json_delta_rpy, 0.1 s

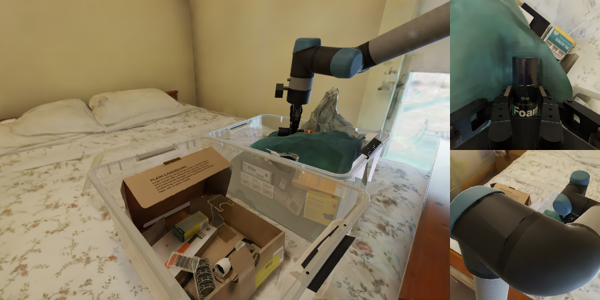R 587 70 182, 8 -6 -99, 56 -82 10, 32. Camera 190 766 453, 68 -61 -41, -67 -74 -2

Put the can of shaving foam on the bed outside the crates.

{"arm": {"position": {"x": -0.5, "y": 0.2, "z": 5.6}, "grip": 0.00}}
